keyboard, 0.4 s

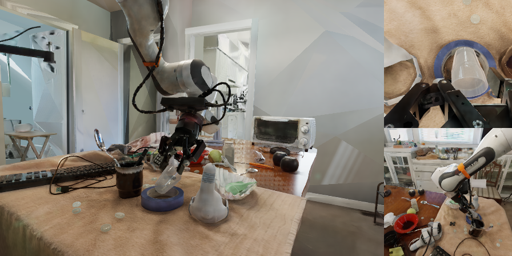R -50 162 553, -30 75 -59, -88 1 47, 47. Camera 244, 0 9 100, 100 -3 0

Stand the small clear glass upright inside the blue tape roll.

> a4 r7 s8 i18 l10 x40
